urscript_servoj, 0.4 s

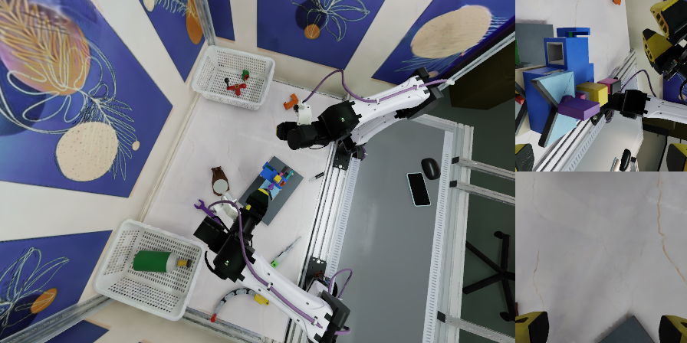R joints 37 77 71 -63 35 99, 289 -212 201, 57 -29 -77, -79 -44 -41, 56. L joints -15 104 100 -75 60 -6, 308 64 255, -15 -86 -50, -18 -47 86, 71. Camera 293 115 847, 8 -22 -97, -95 -31 -1
servoj([0.6500, 1.3458, 1.2348, -1.1004, 0.6126, 1.7234]) # right
rq_move(101) # right
servoj([-0.2681, 1.8119, 1.7433, -1.3054, 1.0496, -0.1079]) # left
rq_move(60) # left

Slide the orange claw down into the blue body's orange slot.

servoj([0.3274, 1.3049, 1.1614, -1.0264, 0.3088, 1.7612]) # right
rq_move(98) # right
servoj([-0.2592, 1.7628, 1.7073, -1.2192, 1.0656, 0.2180]) # left
rq_move(62) # left
